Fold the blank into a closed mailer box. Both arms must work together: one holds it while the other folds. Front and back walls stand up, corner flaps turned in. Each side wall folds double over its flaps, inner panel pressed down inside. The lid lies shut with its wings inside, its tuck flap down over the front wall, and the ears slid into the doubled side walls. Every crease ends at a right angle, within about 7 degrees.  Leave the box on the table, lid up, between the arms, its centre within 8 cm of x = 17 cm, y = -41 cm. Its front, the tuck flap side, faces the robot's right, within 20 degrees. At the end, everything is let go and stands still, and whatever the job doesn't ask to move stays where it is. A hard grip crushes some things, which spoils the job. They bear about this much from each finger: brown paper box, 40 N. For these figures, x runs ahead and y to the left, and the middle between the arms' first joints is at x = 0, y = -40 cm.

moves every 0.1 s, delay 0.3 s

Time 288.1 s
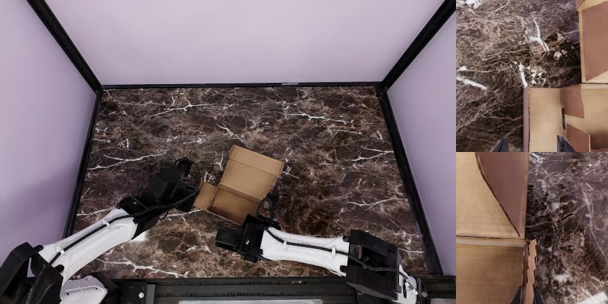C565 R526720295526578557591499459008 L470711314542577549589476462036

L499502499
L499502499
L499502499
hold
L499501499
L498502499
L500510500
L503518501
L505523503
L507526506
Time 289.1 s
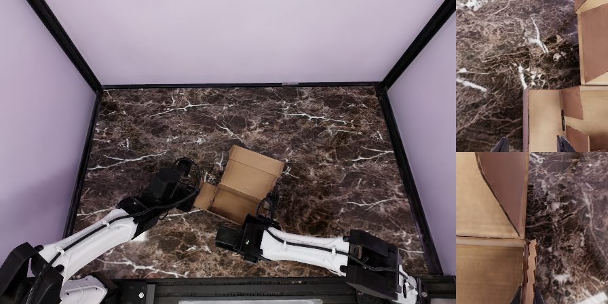C565 R526720295526578557591499459008 L470712314542576549589476462036

L508525507
L510522509
L510521509
L511521509
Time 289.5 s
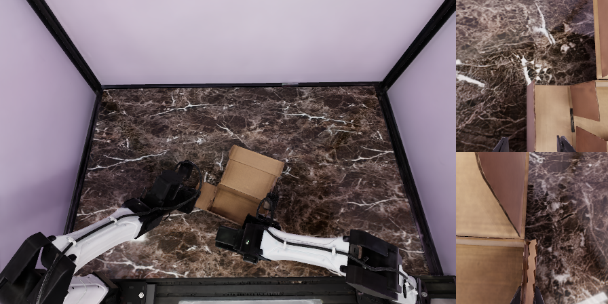C565 R526720295526578557591499459008 L470719315541578547590476462036

L509514507
L507507505
L505501503502500499469
L504500503502500499469
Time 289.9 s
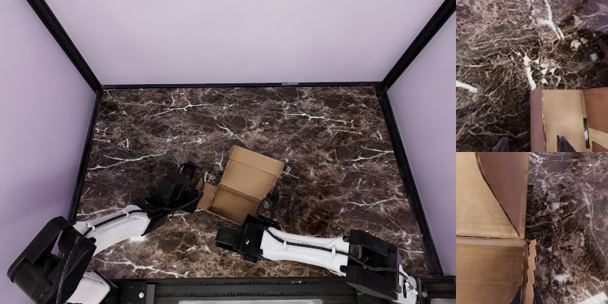C565 R526720295526578557591499459008 L472726317541578547590476462036

L503502501501500500481
L502502501
L502502501
L502502501
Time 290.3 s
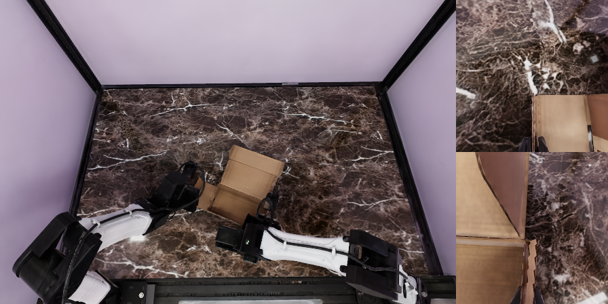C565 R526720295526578557591499459008 L472726317541577549590477462001

L503496500
L503490500
L505485499500500501500
L506480498
L509476498501501502500
L511473498
L514473497
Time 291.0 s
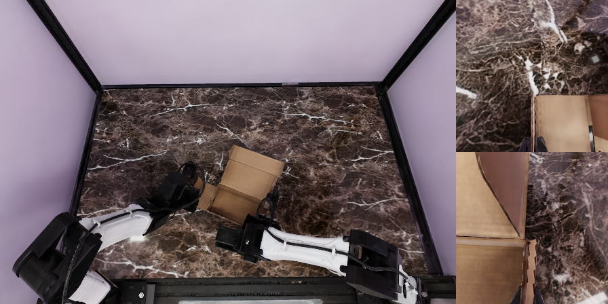C565 R526720294526578557591499460008 L472725317539578549590478463001

L515474497501500500500
L517475496
L519477495500500500500
L521478494
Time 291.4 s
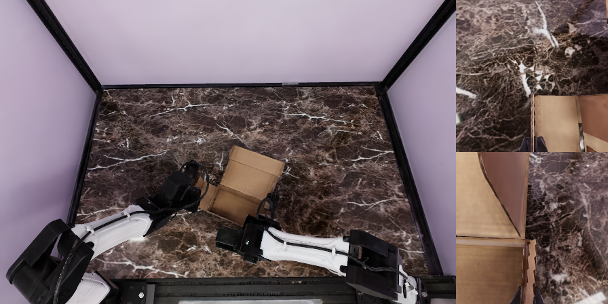C565 R526720294527578557591498460008 L473721317537578550591481462001

R498501501 L523479493500501499500
R497501501 L524481492
R496501501 L525483491499501498500
R496501501 L526485490499501497500
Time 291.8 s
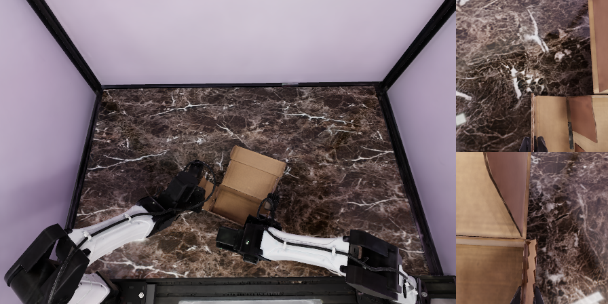C565 R527720294528577557591496460008 L476717316534578552591486462001

R496501501 L526488490499501497500
L516493493
R503500499 L509496497
R504500499 L508497498
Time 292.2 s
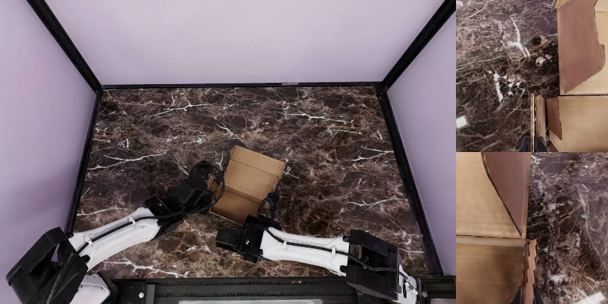C565 R525720295526578557591500459008 L483714313536577552590485460001

R504500499 L508497498
R504500499 L508497498
R504500499 L508497498
R504500499 L508497498
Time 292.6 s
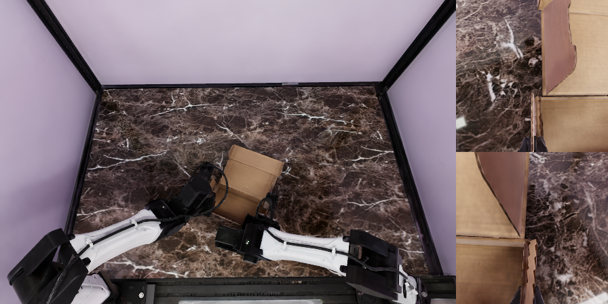C565 R525720295525578557591500459008 L483714313535577553591486461001

R503500499 L507497499
L505497499
L503498500
L503498500
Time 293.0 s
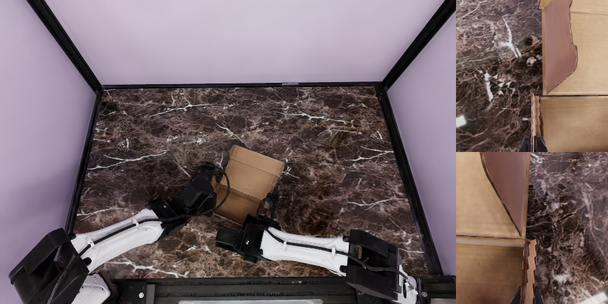C565 R526720294527578557591498459008 L484713312534578552591486461001

L503498500
L503498500
L502498500
L502498500
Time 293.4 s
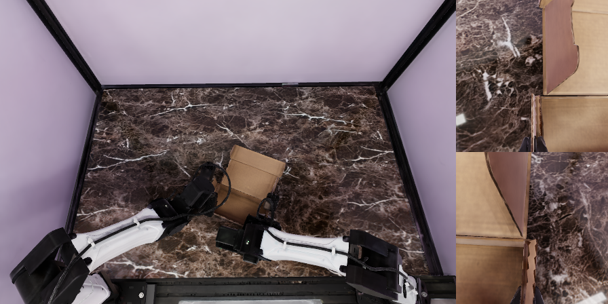C565 R526720294527578557591498459008 L485713312534578552591485462001

L502498500
L502498500
L502498500
L502499500
L502498501
L502498501500500499523
L502499501500500499523
L500499501501500500516
L495501503501498502500
L493502503501498503500
L493503503501498503500
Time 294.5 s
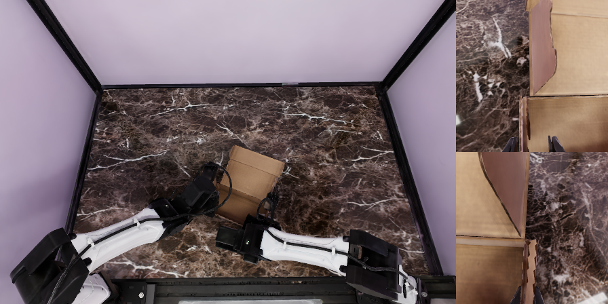C565 R526720294526578557591499459008 L487712312538578550590482460023

L494502502501498503500
L494502502501498503500
L491494506502498500500
L489486510503498497500
L487473510501499494500
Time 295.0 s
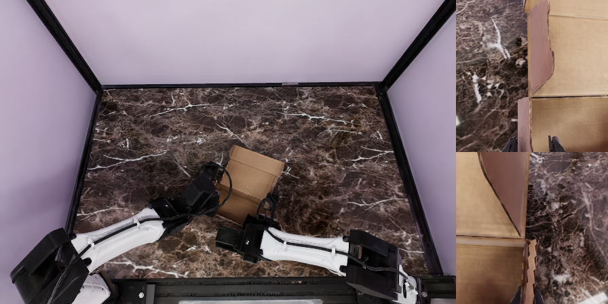C565 R526720295526578557591499459008 L487712312537578551590483460023

L487460509500499492500
L484462507499501493506
L482471506499503495506
L478492505498504498514
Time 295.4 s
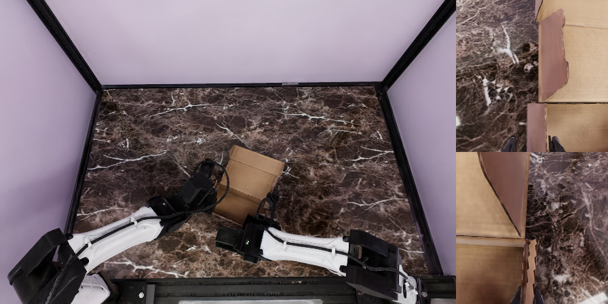C565 R526720295526578557591499459008 L483709315537576553591481464023

L473509504497504501511
L480522499498505501512
L487532494498505501506
L501527490499505501500
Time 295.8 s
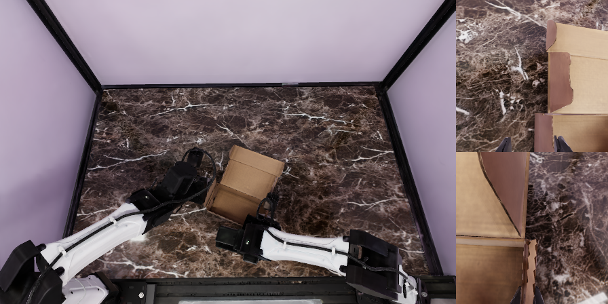C565 R526720295526578557591499459008 L478701320540573555591476465039

L512517491500505500500
L520510490500504499500
L525506486500504499500
L525507486
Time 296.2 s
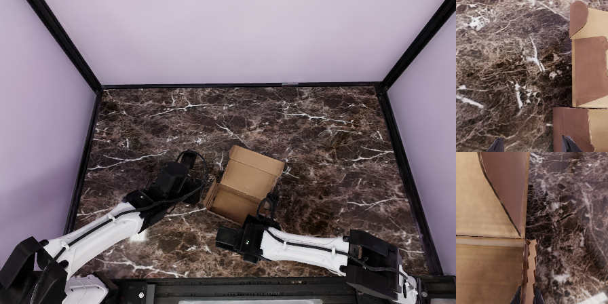C565 R526720295526578557591499459008 L475708319540575553591477465044

L524509489
L521511493
L520512495
L517512498502498498500
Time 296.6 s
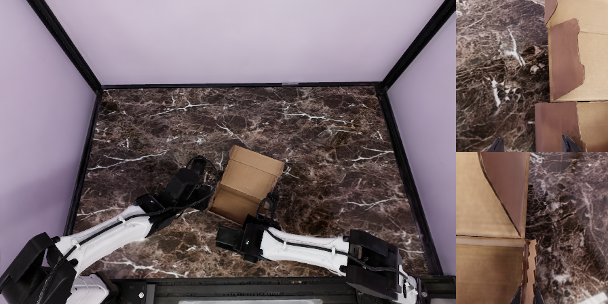C565 R526720295526578557591499459008 L483711314542576550589477460044

L515512499502498498500
L510512501502498498500
L506513501
L503514500
